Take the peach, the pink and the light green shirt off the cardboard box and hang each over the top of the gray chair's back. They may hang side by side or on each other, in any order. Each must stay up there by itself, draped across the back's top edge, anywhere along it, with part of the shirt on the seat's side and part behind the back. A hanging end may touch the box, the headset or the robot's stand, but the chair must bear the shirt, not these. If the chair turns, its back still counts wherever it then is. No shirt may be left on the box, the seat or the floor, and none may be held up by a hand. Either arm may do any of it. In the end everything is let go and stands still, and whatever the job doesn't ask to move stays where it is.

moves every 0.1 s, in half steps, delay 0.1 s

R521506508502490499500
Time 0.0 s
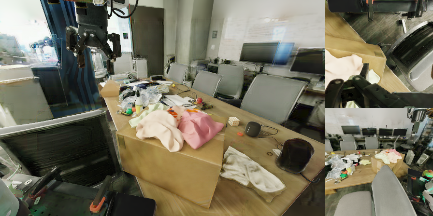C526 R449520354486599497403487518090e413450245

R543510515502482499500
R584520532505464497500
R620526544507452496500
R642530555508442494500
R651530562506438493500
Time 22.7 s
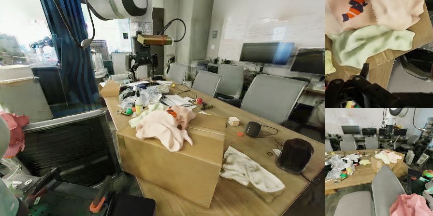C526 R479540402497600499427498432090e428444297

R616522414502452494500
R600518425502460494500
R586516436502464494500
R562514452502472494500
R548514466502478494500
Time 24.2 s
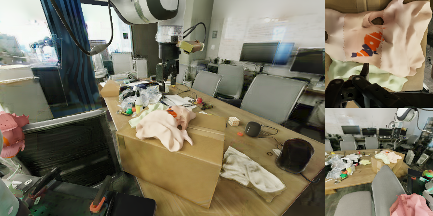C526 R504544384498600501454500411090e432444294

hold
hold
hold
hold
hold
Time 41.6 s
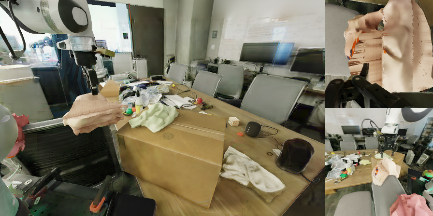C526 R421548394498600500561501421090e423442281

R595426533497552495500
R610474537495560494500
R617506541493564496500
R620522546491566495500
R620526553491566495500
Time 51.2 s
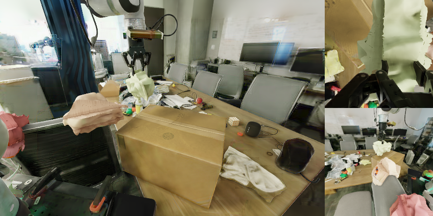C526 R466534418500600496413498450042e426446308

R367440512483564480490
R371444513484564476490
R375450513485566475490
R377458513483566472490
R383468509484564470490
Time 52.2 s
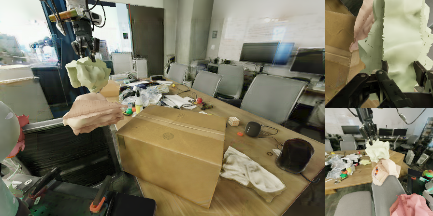C526 R409522418510596474404516522042e413450316

R402508477487560459490
R404514471488560457490
R405520467488558455490
R405522463488558455490
R404528457489556453490
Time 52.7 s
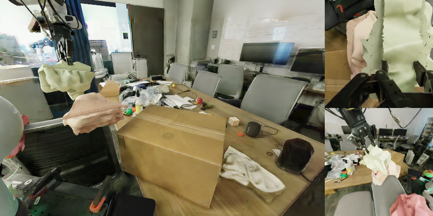C526 R388526411518591462422537551042e405455323

R404532450489554453490
R422538441488548455490
R438542434486542456490
R465538435486534462490
R482534440486526469490
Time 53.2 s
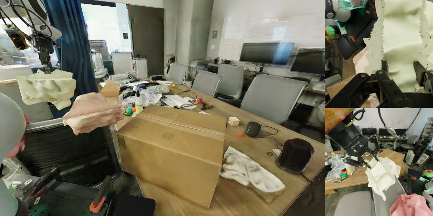C526 R371534400527582449449557564042e396460328

R496524451490520476490
R502516457493516481490
R503504468496512486490
R505496476497508489490
R503490482498508491490
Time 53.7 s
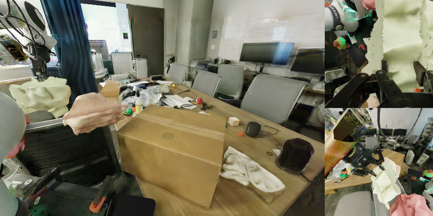C526 R369540393530576442460565565042e394462330

R505488485498506491490
R505488485498506491490
R505488485498506491490
R503490489500504494490
R502492494
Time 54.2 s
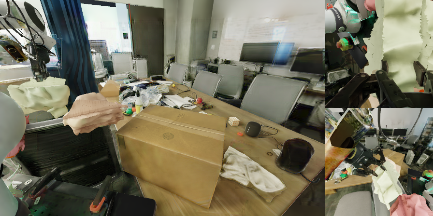C526 R369540392531575441463567565042e394462330

R503494497
R504494499
R504496499
hold
hold
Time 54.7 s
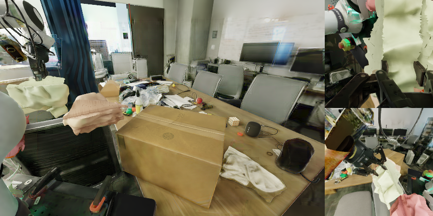C526 R370539391531574441465567565042e393462329

hold
hold
hold
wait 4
R508500488
R516502474
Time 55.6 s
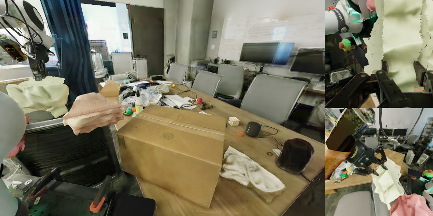C526 R370539391531574441465567565042e394461328

R527502452
R535504438
R543504425
R547504420
R550504417506500500490
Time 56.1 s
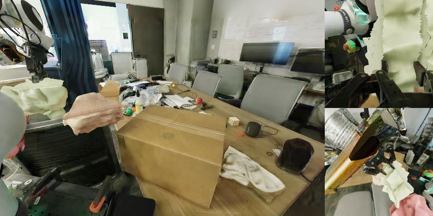C526 R374539382531573439465569564042e398456322

R550504417507500498490
R552506417507500498490
R551506419507498496490
R548516429516498501490
R544524436525498506490
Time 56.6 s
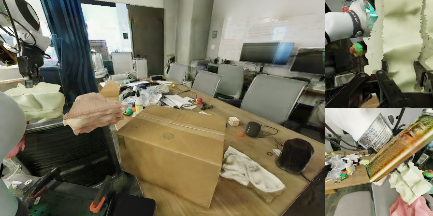C526 R382539366530573438465569564042e406447308

R535534454538498513490
R526540468547500518490
R517542486552500522490
R511542497556500523490
R505544510556500523490
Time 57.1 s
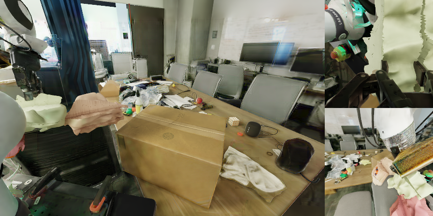C526 R386547359522586455459550576042e416442290

R503546518556500523490
R500544527550500521490
R498544535545502518490
R496538541539502516490
R495534544538502513490
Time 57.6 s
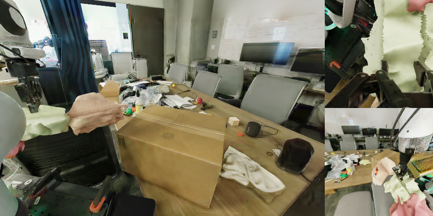C526 R384557361507598482453519586042e425442275

R498528543533502510490
R499524539527502508490
R503520532520502504490
R507518527513500500490
R509510526509500498490
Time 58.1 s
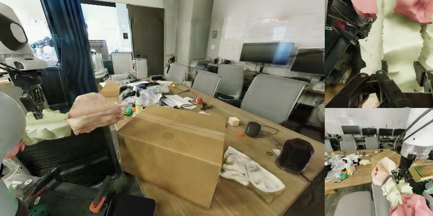C526 R382564365500600496453503588042e427442272

R509508526507500498490
R509506526507500498490
R509506526507500498490
R509504526505500497490
R509504526505500497490
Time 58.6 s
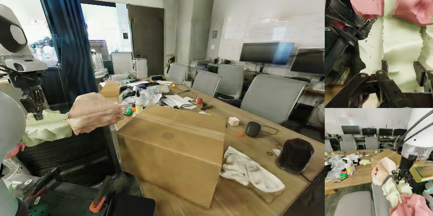C526 R381564365499600498453502588042e428443272

R509504526505500497490
R511504526505500497490
R510504524505500497490
R510502524
R510502524
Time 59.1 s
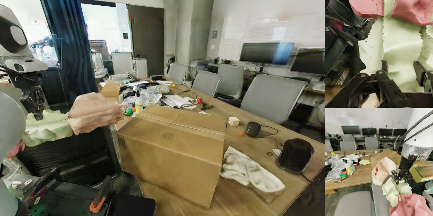C526 R381565365498600498453501588042e427443272

R510502522
R510502522
R509502519
R506502514
R503502509
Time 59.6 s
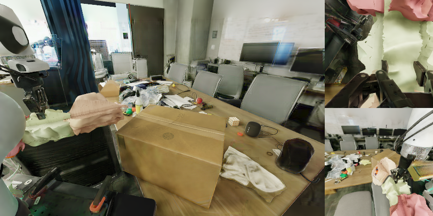C526 R382565367499600500453499588042e427442272

R502500509
R500500506
R500500506
R500500506
R500500506
R500500506
R500500506
R500500506
R500500506
R500500506499500498530
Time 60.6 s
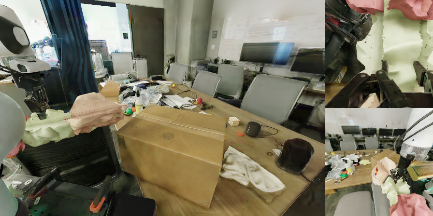C526 R383565367499600500453499588042e427442272

R498500506499500498530
R498498506499500498530
R495498503499500498522
R491492502498500499512
R492490500
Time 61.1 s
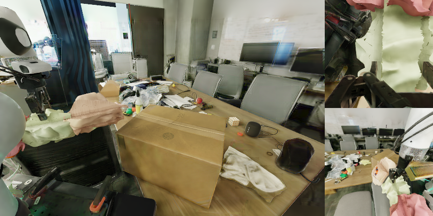C526 R383566368500600500453500588070e426442273

R494492498
R497494495
R498496491
R500498492
R498498493
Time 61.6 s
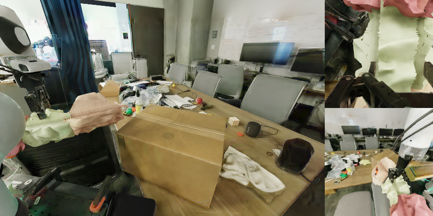C526 R383565369500600500453500588072e426442274

R497498495
R497498495
R497498497
R497498497
R499498498
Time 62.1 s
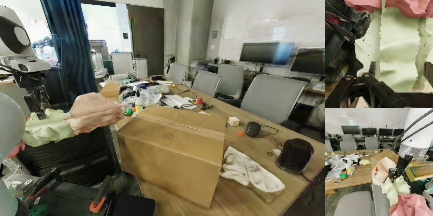C526 R383565368501600499453501588072e426442274

hold
hold
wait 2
R501476498502498501518
R501454498502498501518
R500414500502498501516
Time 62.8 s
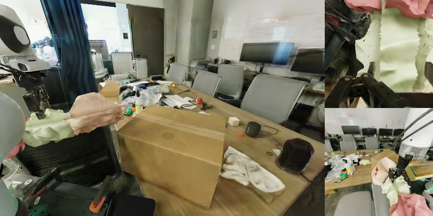C526 R383564368500600499454501589079e426442272

R500382500502500501506
R501366502
R502364501
R504384501
R505406504
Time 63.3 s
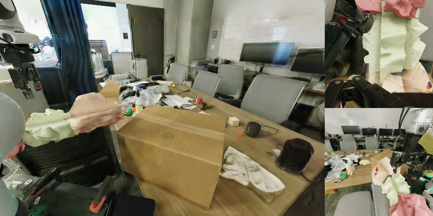C526 R382543367500600500454500589090e431444263

R505434506
R506454508
R505478510
R505492510
R503502509
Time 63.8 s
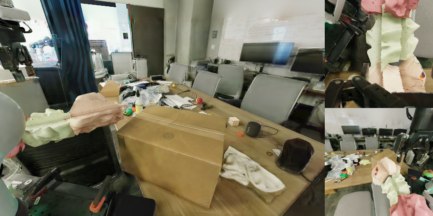C526 R382530367500600501454499589090e433446259

R503504509
R503504509
R503504511
R503504511
R502504509
R500504508
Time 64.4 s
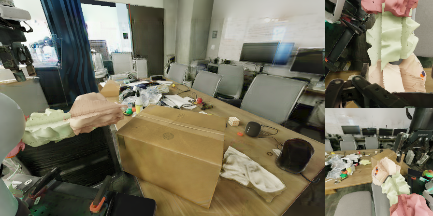C526 R383530367500600500454500589090e432446259

R498504508
R496502505
R497502503
hold
hold
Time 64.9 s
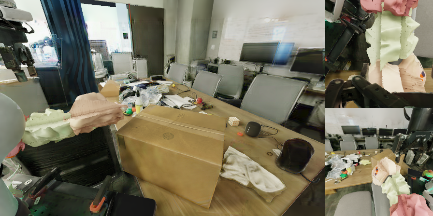C526 R383531368500600499454501589090e431445260

hold
hold
hold
hold
hold
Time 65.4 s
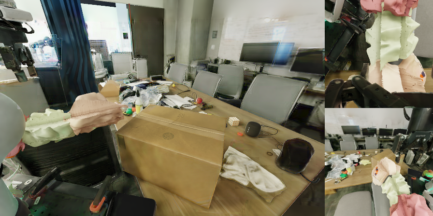C526 R383531368500600500453501589090e431445260

hold
hold
hold
hold
hold
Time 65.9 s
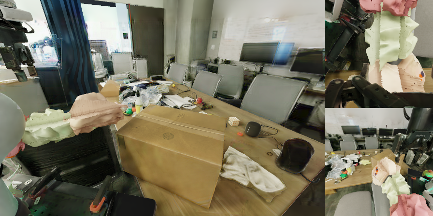C526 R383530368500600500453500589090e431445260

hold
hold
hold
hold
hold
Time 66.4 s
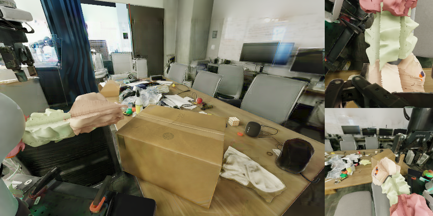C526 R383530368500600500453500589090e431445260

done
